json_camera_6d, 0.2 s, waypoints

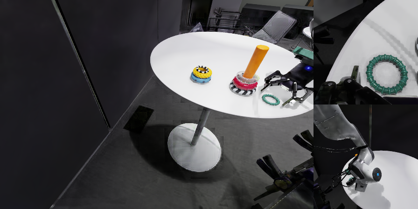R 470 -23 565, -69 69 23, -43 -65 63, 88. Camera 403, 0 -69 -72
{"arm": {"position": [0.470, -0.023, 0.565], "rotation": [-0.582, -0.334, -0.741, -0.430, -0.647, 0.630], "gripper": 0.088}}

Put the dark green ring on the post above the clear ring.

{"arm": {"position": [0.470, -0.023, 0.565], "rotation": [-0.581, -0.335, -0.742, -0.431, -0.647, 0.630], "gripper": 0.045}}
